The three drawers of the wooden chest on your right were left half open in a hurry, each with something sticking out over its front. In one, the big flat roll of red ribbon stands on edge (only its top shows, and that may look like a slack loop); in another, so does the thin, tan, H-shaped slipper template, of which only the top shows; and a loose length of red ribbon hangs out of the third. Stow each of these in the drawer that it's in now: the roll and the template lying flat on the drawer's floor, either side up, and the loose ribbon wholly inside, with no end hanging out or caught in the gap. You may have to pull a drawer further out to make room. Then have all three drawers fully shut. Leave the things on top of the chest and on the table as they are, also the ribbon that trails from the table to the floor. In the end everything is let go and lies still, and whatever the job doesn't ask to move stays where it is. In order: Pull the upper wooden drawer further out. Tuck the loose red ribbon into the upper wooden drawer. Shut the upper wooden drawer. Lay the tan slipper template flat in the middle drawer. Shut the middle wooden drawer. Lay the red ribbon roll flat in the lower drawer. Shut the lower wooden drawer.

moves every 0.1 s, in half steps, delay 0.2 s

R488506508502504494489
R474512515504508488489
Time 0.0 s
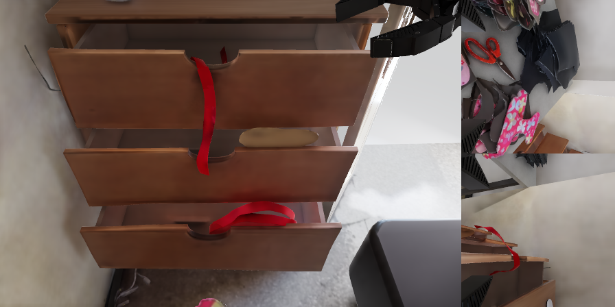C546 R535555360406530483483502598108e682524379 L535555197427559534541500591108e653538212

R449512527508514480469e427552535
R435518537513518474473e391570540
R431516527514514478470
R438522519510514482481
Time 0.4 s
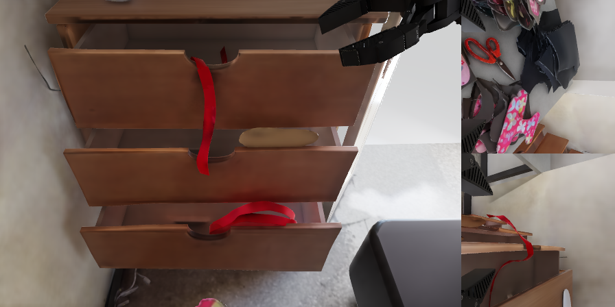C546 R530561365410544492491500600089e674530381 L535555197427559534541500591108e653538212

R456538505506510484490e416538496
R468544495504508488500e436524505
R482536486506502494500
R489522474504496498500
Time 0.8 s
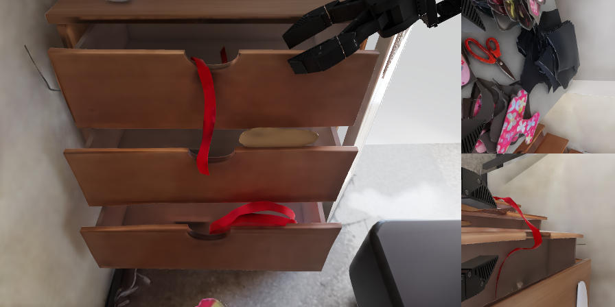C546 R521568368417556504500494600065e655540382 L535555197427559534541500591108e653538212

R497510470504492502500
R499502468504490506500e499488538
R503502464504488506500e501486544
R505504454502486506500
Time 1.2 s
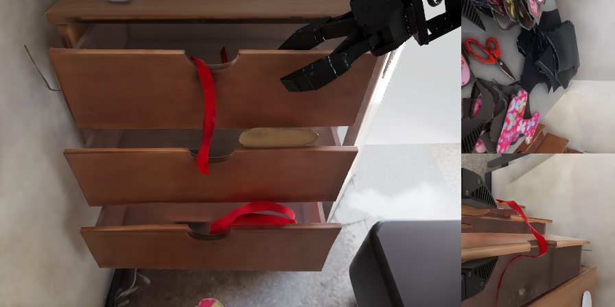C546 R519572364418557504498491600065e652541383 L535555197427559534541500591108e653538212

R505504460500488504500
R505504470500490502500
R502502482
R502502488
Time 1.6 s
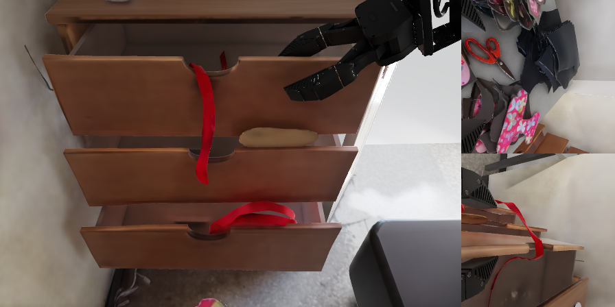C546 R519572359415553500492488599065e652539389 L535555197427559534541500591108e653538212

R502502490
R502502490
R502502490
R502502492
R502502494
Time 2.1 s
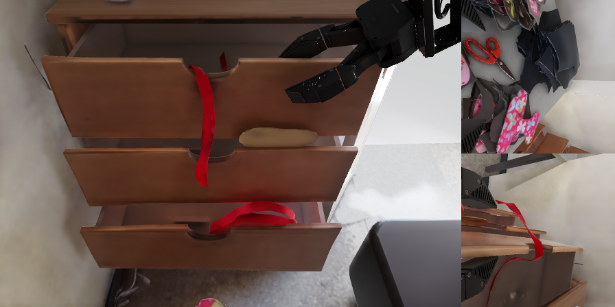C546 R519572358415552499491487599065e652539390 L535555197427559534541500591108e653538212

R502502496
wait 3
R498484498
R494466500500500498500
R484432500500502498489
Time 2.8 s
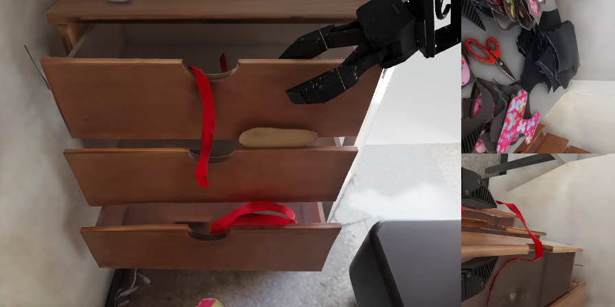C546 R519572357415553498490488599065e651539389 L535555197427559534541500591108e653538212

R474406501500504500490
R453426471504498502481
R439464445510492500486e388520482
R439512437512488496485e400508500
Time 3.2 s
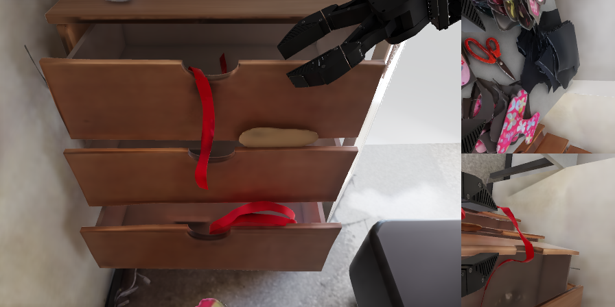C546 R518562354418556497488488599056e643542386 L535555197427559534541500591108e653538212

R439538451514488498491
R444574477512490498495
R450592493510492498500
R456606509512494496500
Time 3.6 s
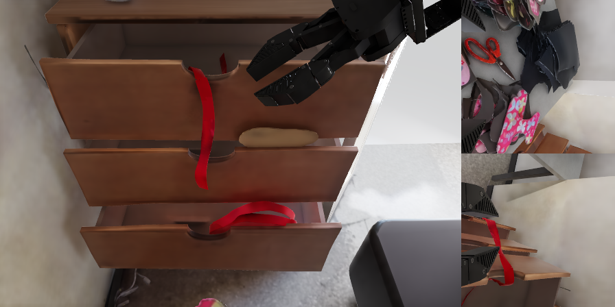C546 R507566342419559494479482596041e626544385 L535555197427559534541500591108e653538212

R456606505510494496500
R454592507508496498500
R452578507508498498500
R450554507
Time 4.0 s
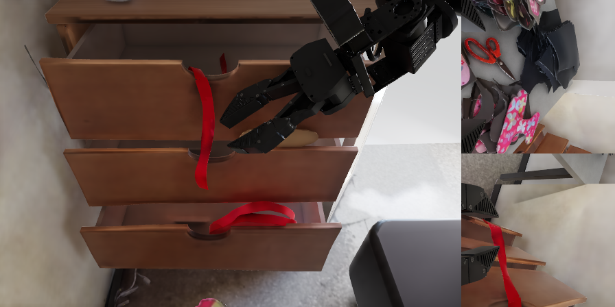C546 R498587341421561492473477594040e620542388 L535555197427559534541500591108e653538212

R448536503
R456520503
R466514505
R480504506
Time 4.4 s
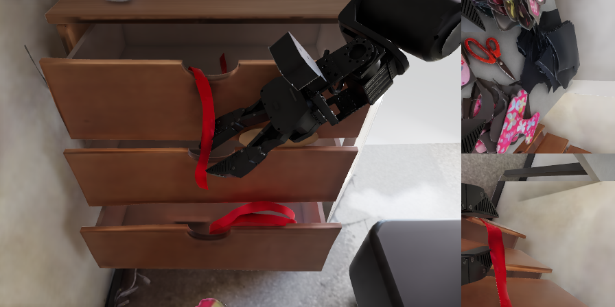C546 R490599341422562493472475593040e614542385 L535555197427559534541500591108e653538212

R490496506
R494492506
R494494506
R494494506
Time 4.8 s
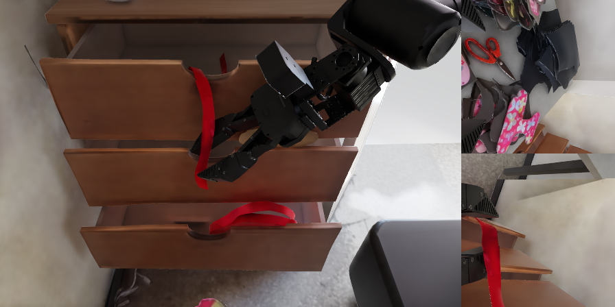C546 R487600341422562493472475593040e611542384 L535555197427559534541500591108e653538212

R494494506
R494494504
R496496504
R498496502
R500498502
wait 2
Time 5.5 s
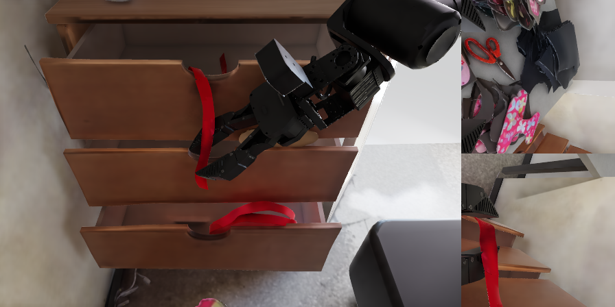C546 R487600341421562494472474593040e611542384 L535555197427559534541500591108e653538212

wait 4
R500502500500500500460
R500502500500500500460
R500502500500500500468
R500502500500500500487
hold
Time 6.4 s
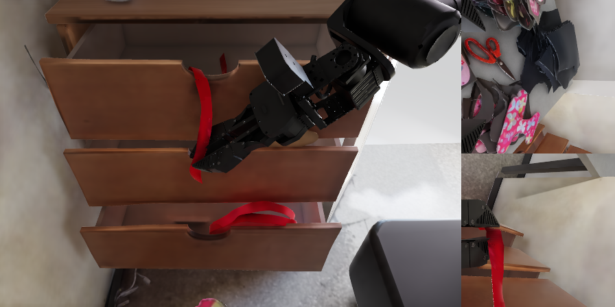C546 R487599341421561494472474593008e611542384 L535555197427559534541500591108e653538212

hold
hold
R500482500498500502496
R500462502498502504496
R498430506498506508496
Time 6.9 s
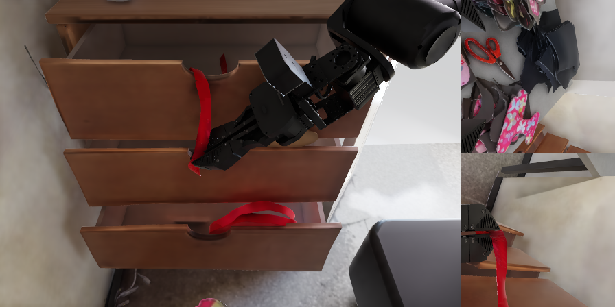C546 R487599341421561494473474593004e611542384 L535555197427559534541500591108e653538212

R498408508498508512496
R498390506498508514496
R502386506496508514496
R500382510496508514496
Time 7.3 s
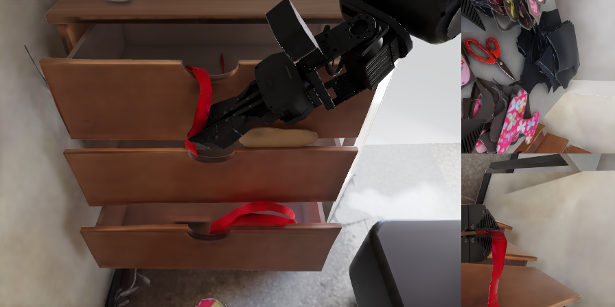C546 R486588342418557496477474594004e613542384 L535555197427559534541500591108e653538212

R502386512496510514496
R505394528496510514496
R509404540496508514496
R515420568498510514496e525494537
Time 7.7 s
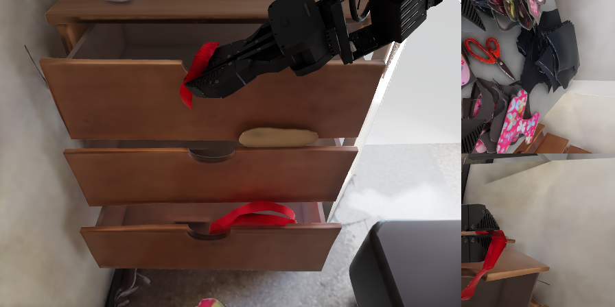C546 R487563345413548501487475596004e614542384 L535555197427559534541500591108e653538212

R520430582498510514496
R520446584498510514496
R520456576498508512496
R517472554500504506496
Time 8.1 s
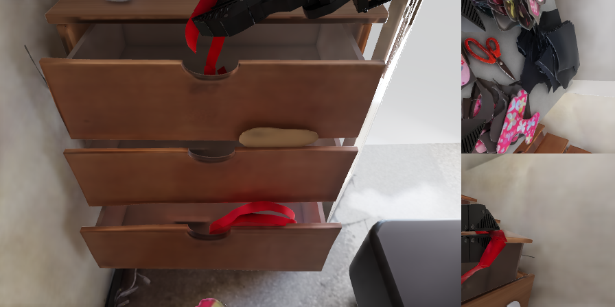C546 R490547358408540506496476597004e619542390 L535555197427559534541500591108e653538212

R511478538500504504496
R506488516
R502496506
hold
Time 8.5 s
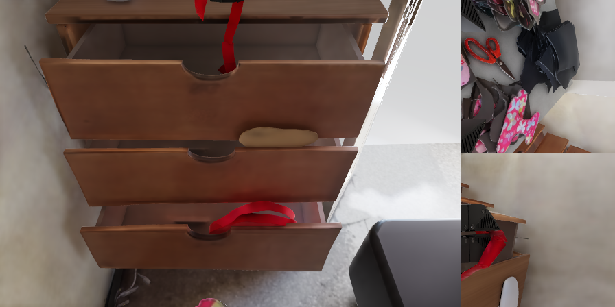C546 R492542368407536509501477597004e624541394 L535555197427559534541500591108e653538212

hold
hold
hold
hold
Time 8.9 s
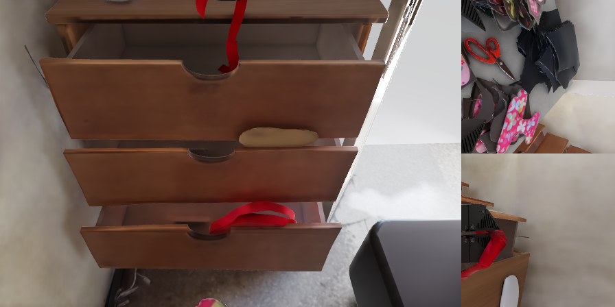C546 R492542368407536509501477597004e625540394 L535555197427559534541500591108e653538212

hold
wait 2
R510514502500500496496
R518526504502502490496
R534552507504504480496
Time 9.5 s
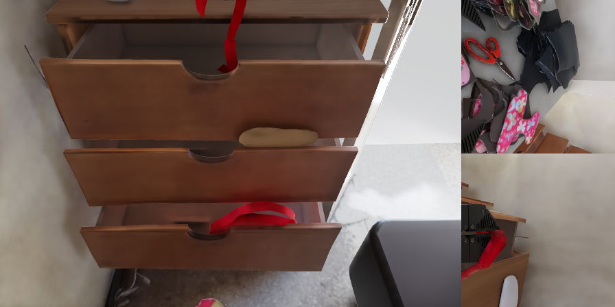C546 R493542368407536509501477597004e625540394 L535555197427559534541500591108e653538212

R542562509503504474496
R546572513503504472496
R546570519505506474496
R542570519504506476496
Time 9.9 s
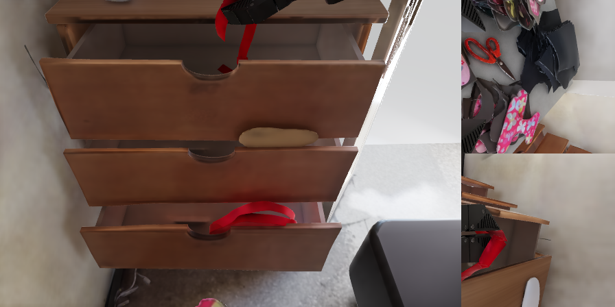C546 R499552370413549511499475597004e626541392 L535555197427559534541500591108e653538212

R538568519502506478496
R536568523502506478496
R536568523502504478496
R536568525502504480496e506496512
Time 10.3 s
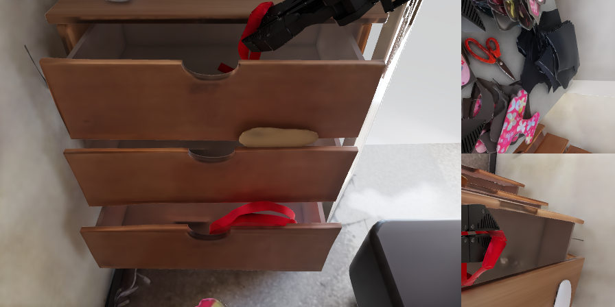C546 R507566373423562516498473596004e628542390 L535555197427559534541500591108e653538212

R536568525502504480496e506494514
R531560527504504482496
R528552521504504484496
R520540514502502488496
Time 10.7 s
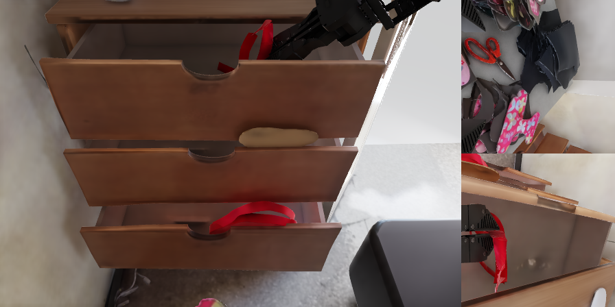C546 R514578377432571518496472596004e629542391 L535555197427559534541500591108e653538212

R514528508502502492496e498494512
R508516504
R504508504
R502502502
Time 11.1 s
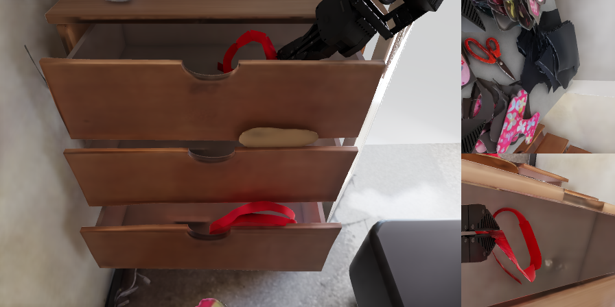C546 R518585380438575520496471596004e629541392 L535555197427559534541500591108e653538212

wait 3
R500502502500500498518
R500502500500500498518
R498500500500500500516
R500500500500500500507
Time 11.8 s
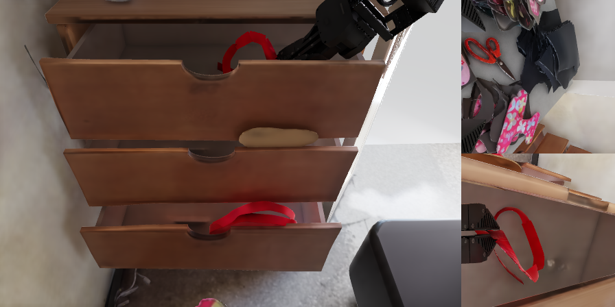C546 R518586380438576521495470595009e629541393 L535555197427559534541500591108e653538212

hold
hold
hold
hold
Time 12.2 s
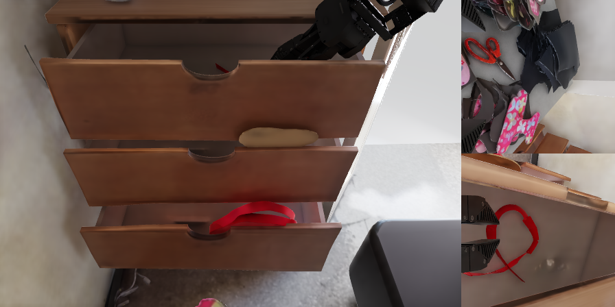C546 R518585380438576521495470595020e629541393 L535555197427559534541500591108e653538212

R504486496498500506500
R510470492496500512500
R520448488492500522500
R526432487489500528500
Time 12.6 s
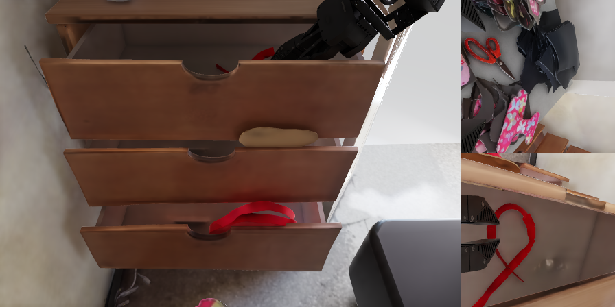C546 R518584379436575520496471596020e632541393 L535555197427559534541500591108e653538212

R536422483487500532500
R538418481487500534500
R538430481489500530500
R534442483492500524500
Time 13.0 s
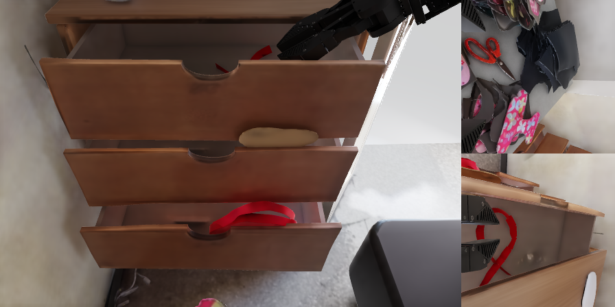C546 R522569376422561515502479598020e646537397 L535555197427559534541500591108e653538212

R526458487494498518500
R518470488494498512500e536472517
R512488494
R504496498
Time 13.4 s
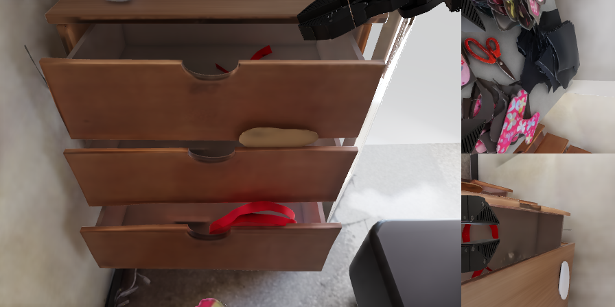C546 R528557374413547512505485599020e660531400 L535555197427559534541500591108e653538212

hold
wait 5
R496496480508496502500
R493494462516492504500
R485494426526486505505
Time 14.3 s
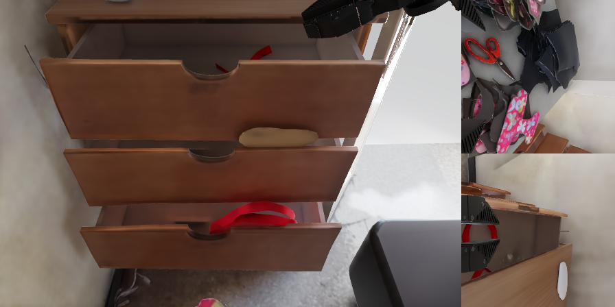C546 R528556373412546511505485599020e660529401 L535555197427559534541500591108e653538212

R480494406534482507505
R476494386536476509507
R476498384540476507505
R482528416534482505500
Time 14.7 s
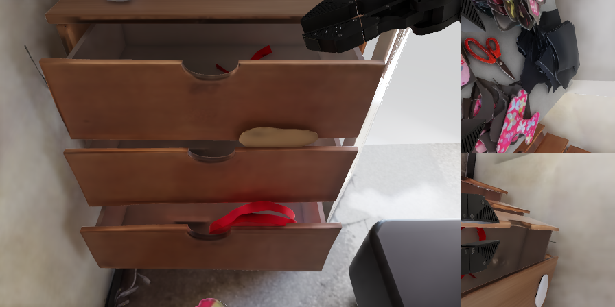C546 R526555362410541513499469595024e652532402 L535555197427559534541500591108e653538212

R487552448528486505500
R496586482524490500500
R500598496522492500500
R502596514522498498500
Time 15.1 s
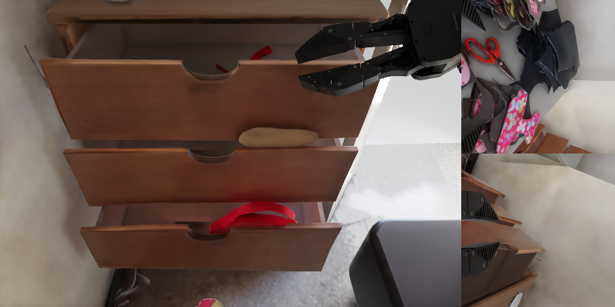C546 R522562346406534510489445583028e637537401 L535555197427559534541500591108e653538212

R504586524520502496500
R501546554514514494500
R502518580510524490500
R502500594510530490500
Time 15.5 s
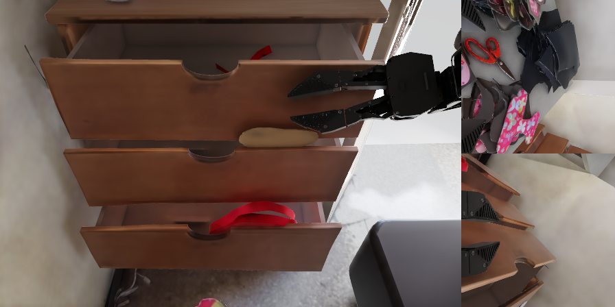C546 R523578350407533515489434574028e635537401 L535555197427559534541500591108e653538212

R502498604512532490500
R502498602510530492500
R502496602510530492500
R504496598510530492500e509512472
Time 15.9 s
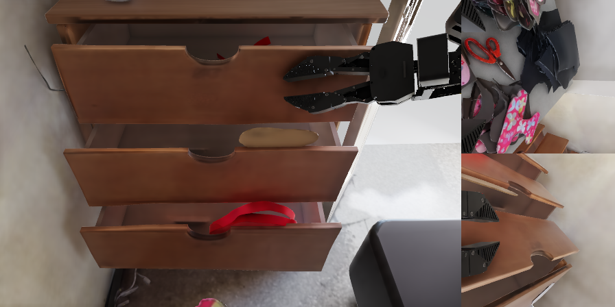C546 R523580367414538534497430571028e637538398 L535555197427559534541500591108e653538212

R502496592508528492500e505514470
R503498572506518494500
R503500558504510496500
R501500538504506498500
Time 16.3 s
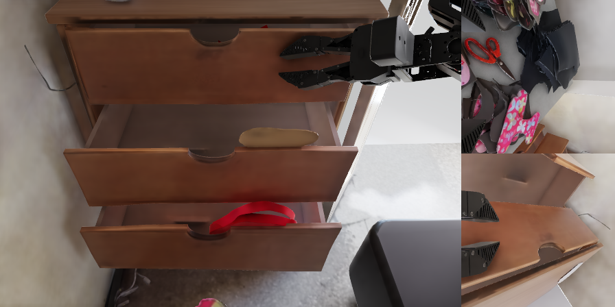C546 R524579384424541551506426567028e638540394 L535555197427559534541500591108e653538212

R501500530
R503500526
R504500524
R504498524506504498500
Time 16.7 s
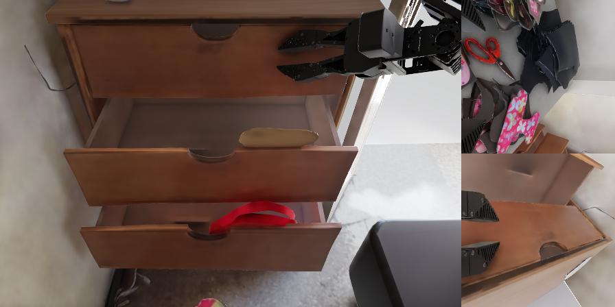C546 R524580388426541552506426567028e638540395 L535555197427559534541500591108e653538212

R504498524506504498500
R504498524506504498500
R504500524506504500500
R504500524506504500500
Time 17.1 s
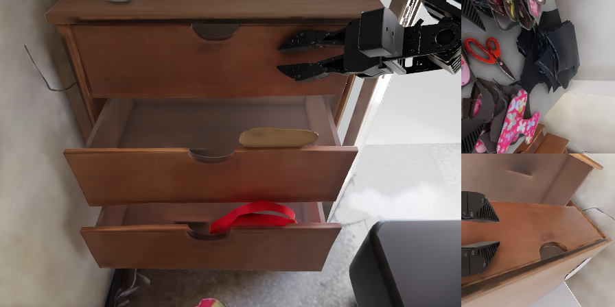C546 R524580388426542552506427568027e638540395 L535555197427559534541500591108e653538212

R504500524506504500500
R504498524506504498500
R504498524506504498500
R506498506500502500507
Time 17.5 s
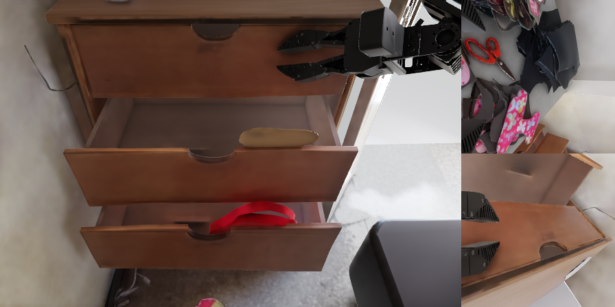C546 R524580388425542552507427568027e639540395 L535555197427559534541500591108e653538212

R510498490494500504507
R515500460482494508513
R519504434470488509510
R522510420464484509509
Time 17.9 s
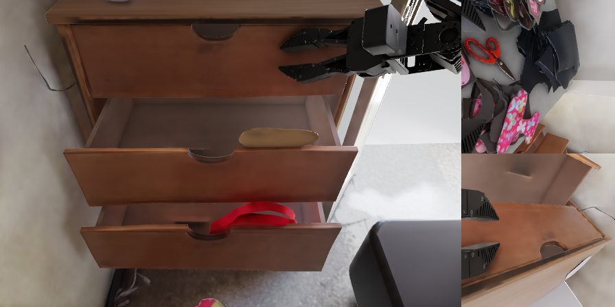C546 R525579387424542550508429570033e641539395 L535555197427559534541500591108e653538212

R524512420462484511505
R524514420460482511505
R526516420460482511500
R523518426464484511505
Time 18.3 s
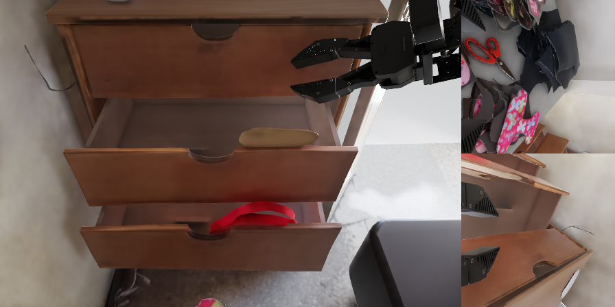C546 R527580371416545530505451587043e649536397 L535555197427559534541500591108e653538212

R523524430466484511500
R513536450478486516500
R507546470488490520500
R498562490498494524496e495520466
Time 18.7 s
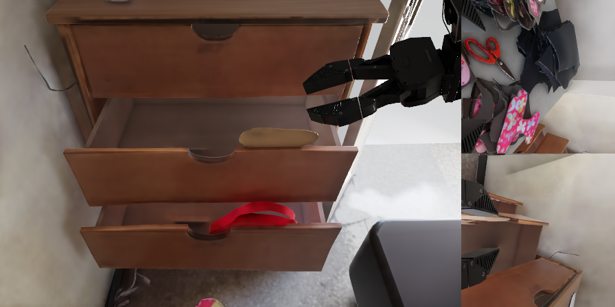C546 R530581357409540508498475597047e656533399 L535555197427559534541500591108e653538212

R490566502503498526495
R490564508506500522493
R488552506506498522495
R488538504506498516500
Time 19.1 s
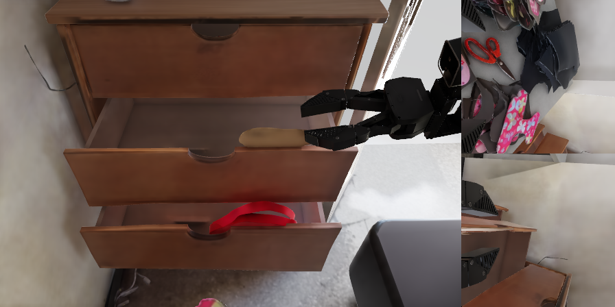C546 R529591355403522504499477597044e654536393 L535555197427559534541500591108e653538212

R490530504504500510500
R494512500
R498508498
R500502496
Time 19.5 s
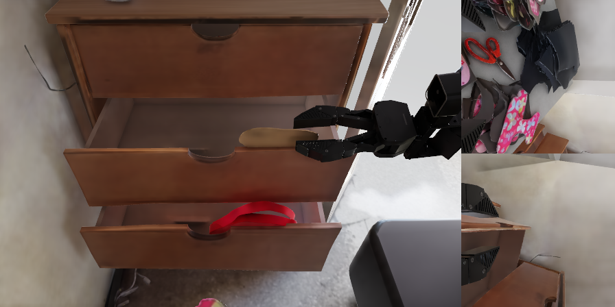C546 R528598356401512504501474596041e648541388 L535555197427559534541500591108e653538212

R500500496
hold
hold
hold
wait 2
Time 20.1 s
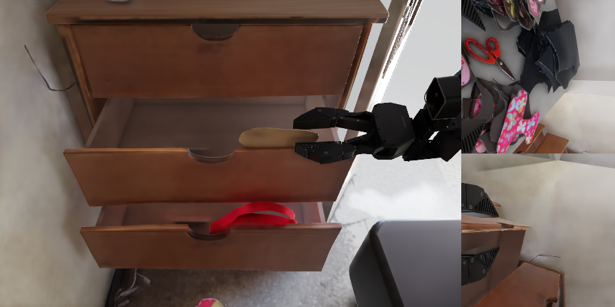C546 R528598356401511504501474596041e647541387 L535555197427559534541500591108e653538212

hold
R500500500500500500460
R500500500500500500460
R500500500500500500467
R500500500500500500486
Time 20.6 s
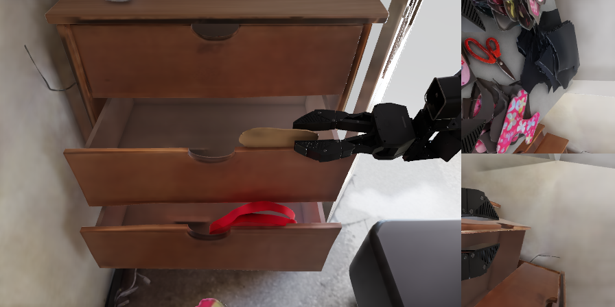C546 R528598356401511504501474597023e647541387 L535555197427559534541500591108e653538212

hold
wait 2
R496490502504500498498
R492478504506500498498
R484478510516496494498
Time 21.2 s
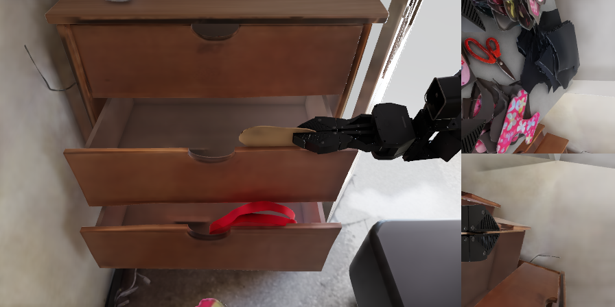C546 R527598356401511504501474596002e647541387 L535555197427559534541500591108e653538212

R478488516526494489498
R472498521536494485498
R470506521542494483498
R466510521544492481498
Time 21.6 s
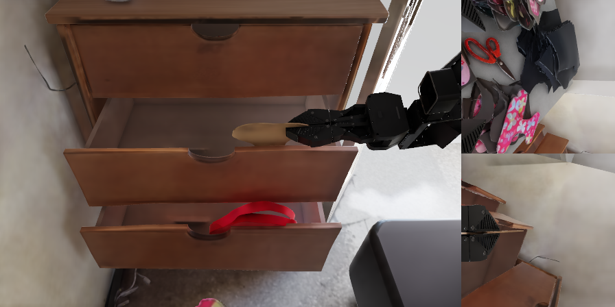C546 R524596358402518504496460591002e648539392 L535555197427559534541500591108e653538212

R462508521544492483498
R457516529544492483498
R453526535544492483498
R447534547544492483498
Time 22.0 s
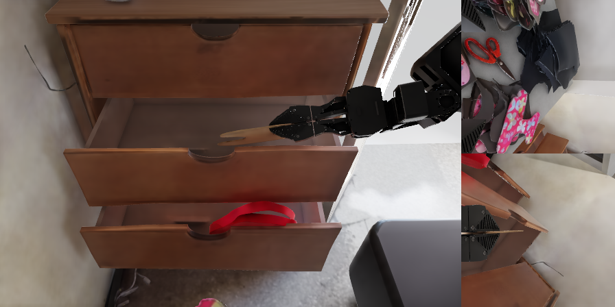C546 R517600363405530507485434574002e643538396 L535555197427559534541500591108e653538212

R445546553544492481498
R443552559546492481498
R441550561546492483498
R447544555540494485498
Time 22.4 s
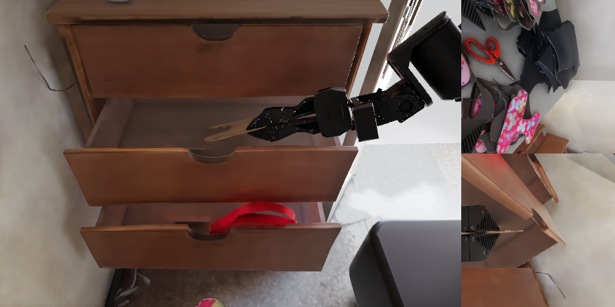C546 R508609372409540513471418548002e632539398 L535555197427559534541500591108e653538212

R453538547534494485498
R467528531524496488498
R476518524518498494498
R490512510508498496498
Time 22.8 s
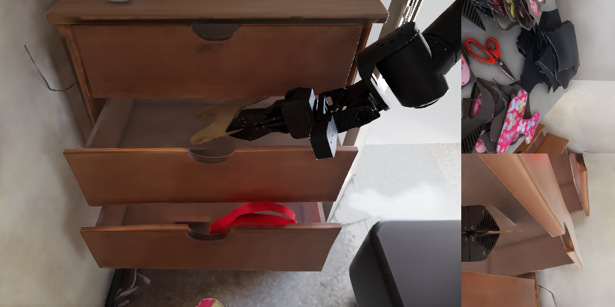C546 R499617382413545520459412524002e619539396 L535555197427559534541500591108e653538212

R496506504
hold
hold
hold
